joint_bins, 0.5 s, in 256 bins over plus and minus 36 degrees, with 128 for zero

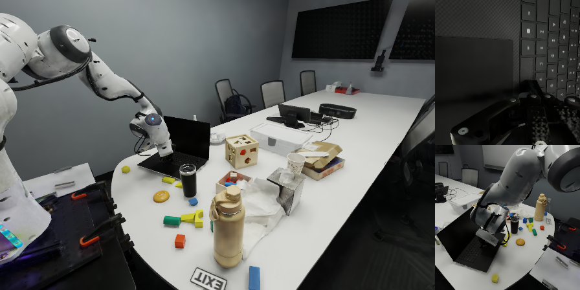R joints 56 65 -24 -97 115 157 1, 572 331 29, 31 37 -88, 83 35 44, 0. Camera 186 -574 585, 57 69 -44, 77 -64 -1

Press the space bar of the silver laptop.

131 109 126 112 117 129 135 115
